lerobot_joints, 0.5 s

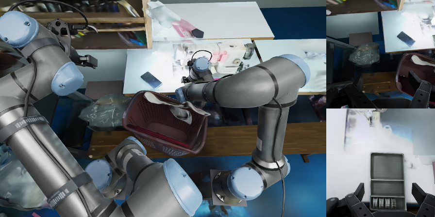R joints -62 -122 -110 -19 82 21, 644 -130 44, 34 3 -94, 10 -100 0, 88. L joints -44 -54 -110 -84 71 40, 375 363 472, 48 3 -88, 3 -100 -2, 88. Camera -83 22 978, 48 3 -87, 5 -100 0
{"right_j1.pos": -61.5, "right_j2.pos": -122.3, "right_j3.pos": -110.4, "right_j4.pos": -18.9, "right_j5.pos": 82.1, "right_j6.pos": 21.0, "right_grip.pos": 100, "left_j1.pos": -44.1, "left_j2.pos": -54.1, "left_j3.pos": -109.6, "left_j4.pos": -83.9, "left_j5.pos": 71.4, "left_j6.pos": 39.7, "left_grip.pos": 100}

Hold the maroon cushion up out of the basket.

{"right_j1.pos": -39.6, "right_j2.pos": -100.0, "right_j3.pos": -117.9, "right_j4.pos": -34.3, "right_j5.pos": 78.4, "right_j6.pos": 17.7, "right_grip.pos": 100, "left_j1.pos": -44.1, "left_j2.pos": -54.1, "left_j3.pos": -109.6, "left_j4.pos": -83.9, "left_j5.pos": 71.4, "left_j6.pos": 39.7, "left_grip.pos": 100}
